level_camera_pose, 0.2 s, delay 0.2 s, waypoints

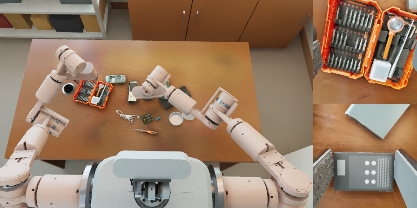R -35 1227 539, -3 95 32, 100 1 8, 53. L -340 1125 566, 1 99 13, 100 -1 -3, 81. Camera 1246, 1 93 37, 100 -1 0
R491807385497595532600501508053 L415781392501599513600499497081

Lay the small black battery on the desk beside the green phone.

R491806385497595531600500509064 L415781392501599513600500497082
